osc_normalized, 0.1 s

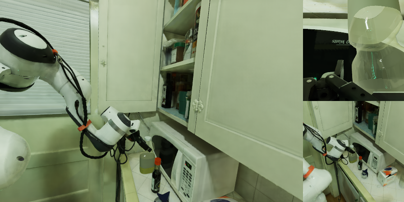R 627 140 151, 68 -27 -68, 36 93 0, 88. Camera 134 -337 525, 71 69 -12, 70 -71 7

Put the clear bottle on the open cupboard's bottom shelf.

[0.000, 0.000, 0.000, -0.004, 0.001, 0.000, -0.91]
